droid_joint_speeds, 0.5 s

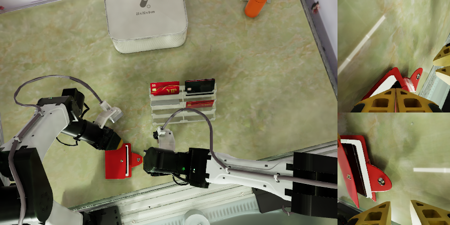R joints 69 101 50 -5 -5 82, 133 77 35, 11 55 -83, -16 -81 -56, 17. L joints -10 113 60 -63 41 39, 212 160 33, -42 -60 -68, -43 -53 73, 0. Camera 144 17 808, 16 -4 -99, -23 -97 0

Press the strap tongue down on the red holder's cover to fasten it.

[-0.02, 0.11, 0.06, 0.05, -0.01, -0.01, 0.81, 0.00, 0.00, -0.01, 0.00, -0.01, 0.01, 1.00]
